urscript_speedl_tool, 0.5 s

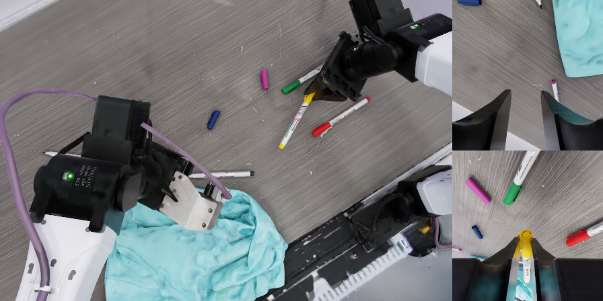R 166 693 252, -34 92 16, 80 38 -47, 13. L -123 604 98, 22 96 18, -40 26 -88, 35. Camera 759, 0 98 19, 100 0 0

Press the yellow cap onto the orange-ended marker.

speedl(in_tool([0.049, 0.031, 0.001, -0.18, 0.10, 0.28]), a=5) # right
rq_move(255) # right
speedl(in_tool([-0.106, 0.027, 0.035, -0.08, -0.10, -0.15]), a=5) # left
rq_move(152) # left
